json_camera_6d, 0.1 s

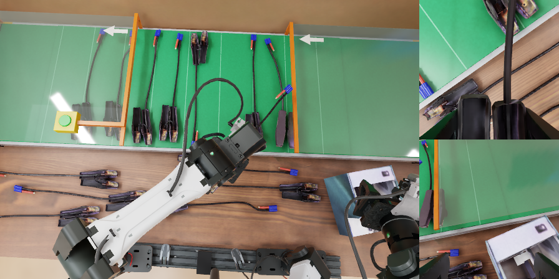R 364 107 575, 17 -56 81, 97 23 -4, 66. L 45 47 710, 13 0 99, 80 58 -11, 49. Camera 858, 2 -25 -97
{"right": {"position": [0.364, 0.107, 0.575], "rotation": [0.163, -0.794, -0.586, 0.972, 0.233, -0.044], "gripper": 0.066}, "left": {"position": [0.045, 0.047, 0.710], "rotation": [0.579, -0.811, -0.082, 0.804, 0.585, -0.107], "gripper": 0.049}}

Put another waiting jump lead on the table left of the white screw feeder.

{"right": {"position": [0.364, 0.107, 0.575], "rotation": [0.162, -0.793, -0.587, 0.972, 0.231, -0.045], "gripper": 0.067}, "left": {"position": [0.043, 0.091, 0.683], "rotation": [0.745, -0.652, -0.138, 0.630, 0.757, -0.174], "gripper": 0.030}}
